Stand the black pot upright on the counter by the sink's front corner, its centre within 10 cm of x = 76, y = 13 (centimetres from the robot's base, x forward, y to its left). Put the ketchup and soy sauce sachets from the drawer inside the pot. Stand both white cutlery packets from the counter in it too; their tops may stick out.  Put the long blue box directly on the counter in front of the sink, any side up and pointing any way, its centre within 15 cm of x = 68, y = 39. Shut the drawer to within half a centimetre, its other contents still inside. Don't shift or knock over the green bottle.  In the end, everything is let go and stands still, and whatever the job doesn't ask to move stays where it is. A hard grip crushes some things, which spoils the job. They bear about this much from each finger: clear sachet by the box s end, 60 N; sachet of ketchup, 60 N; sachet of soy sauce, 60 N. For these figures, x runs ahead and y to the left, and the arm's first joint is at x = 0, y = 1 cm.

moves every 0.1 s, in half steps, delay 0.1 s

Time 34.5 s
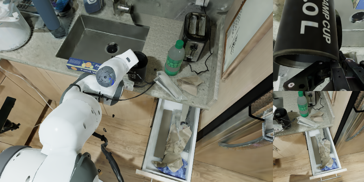C564 R489695392518568571403499525009e452607251

R497508483
R498508491
R496508497
R498506500
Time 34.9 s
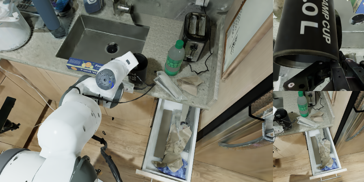C564 R489696390518568571403500524009e452605250

R498506502
R498506502
R498506502
R498506502
R498506502
R498506502
R498506502
R498506502
R498506502500500502537
R498506502500500502537
R500504502500500500537
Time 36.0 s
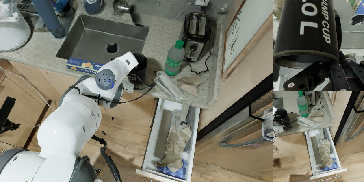C564 R488696390518569571403500524011e452605250

R503498505502502500533
R500460498504502499523
R498428487504502499513
R513412458498502500500
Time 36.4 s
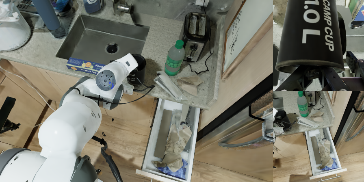C564 R488698388517570569403500524044e452605249

R527406428491502502500
R559428392478502506500
R587452365470500508500
R606472350463498509500
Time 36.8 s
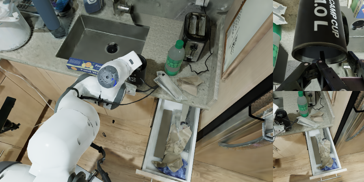C564 R493691380517575564403499526046e452600241

R612484349463498509500
R610498361463498509500
R610510373463496509500
R614530391465496509500
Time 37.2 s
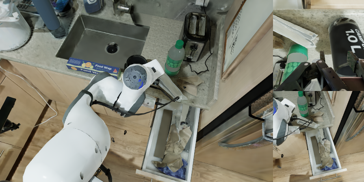C564 R511693357512588545404499527046e454596230

R623544407468496508500
R633560429470496506500
R639578449471496504500
R645590460471496504500
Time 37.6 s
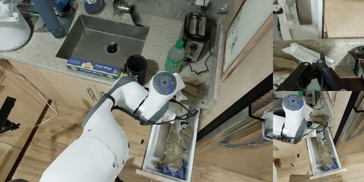C564 R527702338506596528404498528046e459597230

R650598467471496504500
R653600470471496504500
R655600470471496502500
R642600484475496501500
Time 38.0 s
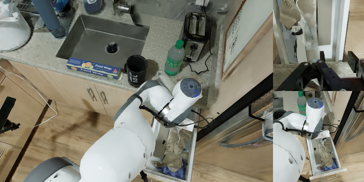C564 R545718327500599512404497529046e470605239

R629602496480496500500
R607606514486494497500
R590608527491494496500
R573594533495494495500
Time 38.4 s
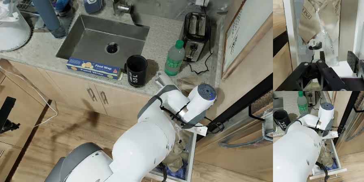C564 R559736322497600501404497529046e481617248

R562578537499494494500
R552542535502494492500
R546514534504494491500
R541492531504496491500
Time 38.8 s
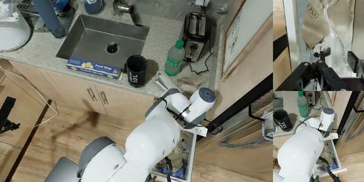C564 R563749323496600498404496529046e487627253

R537484528504496491500
R534482525504496491500
R530486522504496493500
R525490517504496493500
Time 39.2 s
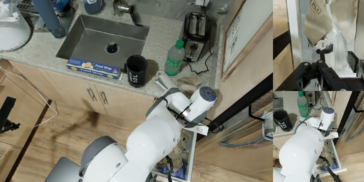C564 R565749325497600499404498528046e488629254

R518496512
R511502506
R506504501
R502502500
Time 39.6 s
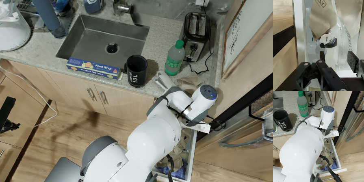C564 R567748327499600500404500527046e488630254

hold
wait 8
R496522499500498502500
R496546499500494502500
R496572501500490500500
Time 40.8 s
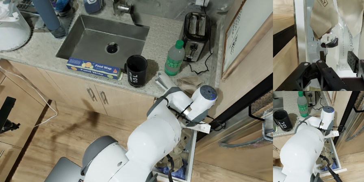C564 R568749327500600500404500526046e488631255

R497590504500490500500
R497584505500492500500
R497570505500494502500
R500550510
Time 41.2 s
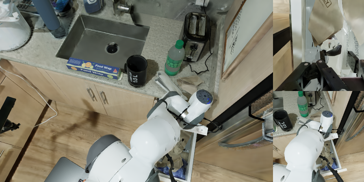C564 R567759326500600499402500522046e490635257

R504534511
R505528513
R504528511
R504524511
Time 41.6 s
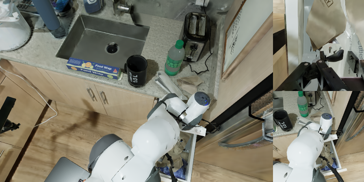C564 R567764326500600498402500521046e491638258

R504520509
R504514509504498501460
R504510509504498501460
R502508509504500501460
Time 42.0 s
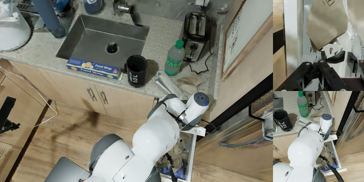C564 R567766326500600498402500521037e491639258

R503508507502500500468
R501506504502500500469
R501506504502500500469
R500504502500500500469
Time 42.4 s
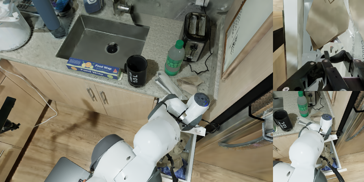C564 R567766327500600500402500520031e492640258

R500504502
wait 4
R498488498
R498474498
R495442493
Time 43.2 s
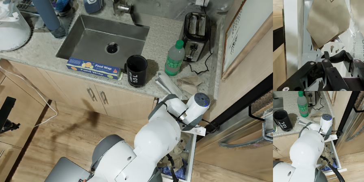C564 R568766327500600500402500520031e492640258

R490410488
R480374486
R469350483499502504490
R451328498501504504490
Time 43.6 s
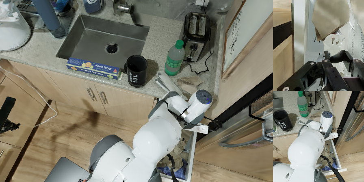C564 R570758329502600502402502520031e491636256

R436320513501504504490
R425316529504506503490
R418318540504508503490
R414322544504508503490
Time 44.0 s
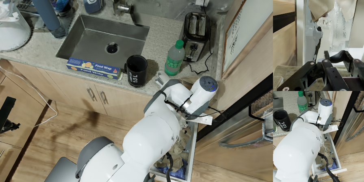C564 R566734336503600506402501520031e485626253

R415326544504510503490
R406336550504510503490
R399346557504510503490
R381368561502508502490
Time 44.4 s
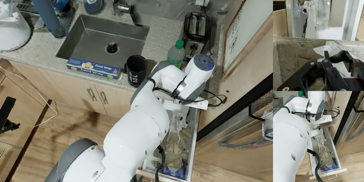C564 R555710348503599511402501522031e478617251

R368384567502508502490
R356404566500508502490
R349414567500508502490
R353426562498508502490
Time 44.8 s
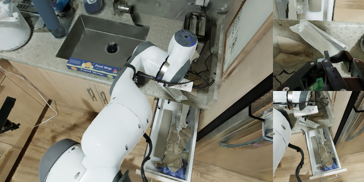C564 R537694362504599515403500523031e471613251

R360432557498510502490
R379448545496510501490
R393462535493510503490
R404480529489510504490
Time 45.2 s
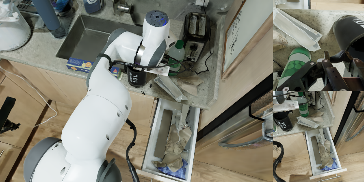C564 R516686374504599516403500525031e464613254

R410492531487510503490
R427510530487510503490
R441524527487510502490
R465536513487508502490
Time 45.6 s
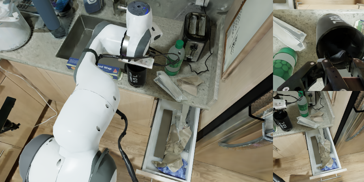C564 R503686380503599513404499528031e461615258

R484542501487506502490
R495544493489506502490
R498542487489504502490
R500540488489504502490
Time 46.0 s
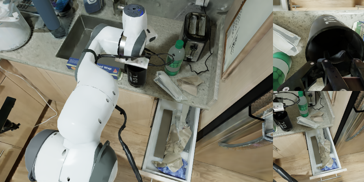C564 R500694383502600509404500529031e461619262

R500540488491504502490
R500524490493504503490
R500508492496504501490
R499494494
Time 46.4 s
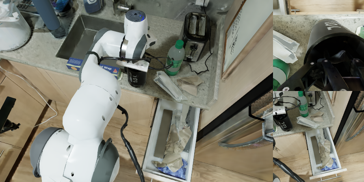C564 R500701382501600506404500529031e462622264

R499486494
R497486493
R498486491
R498488491
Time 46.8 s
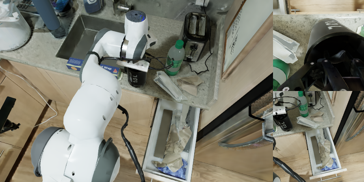C564 R500701382501600506404500529031e462622265

R496492489
R496494489
R496494489
R498494491
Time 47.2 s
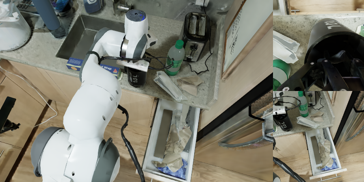C564 R500701382501600505405500530031e462622265

R497496493
R499498496
hold
hold
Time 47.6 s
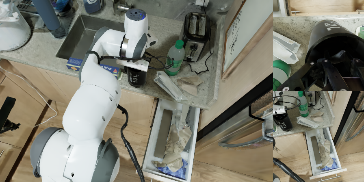C564 R500700381501600505405500530031e462622264

hold
hold
hold
hold
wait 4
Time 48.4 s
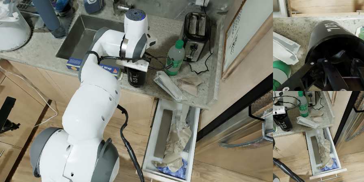C564 R500700381501600504405500530031e461622264

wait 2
R500498500500500500514
R500498500500500500508
R500500500500500500508
R500500500
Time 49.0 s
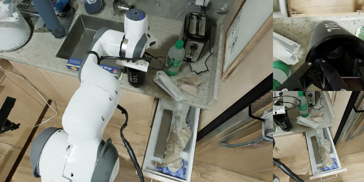C564 R500700381501600504405500530038e461621264

R500484500
R500468502
R500438500504500499510
R500414500509500498510
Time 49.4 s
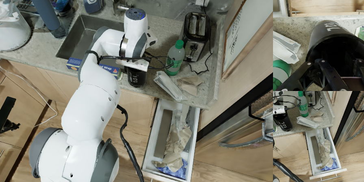C564 R500698381502600505405500530040e461621263

R530414473509512498510
R558424445507522497500
R593462407504540499500
R613496384504552501500
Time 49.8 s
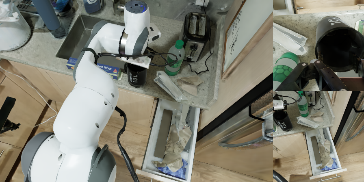C564 R505686378505599509407501536052e461615259

R617540377504570501500
R608572379504582501500
R595596387504590503495
R587608393504594501495
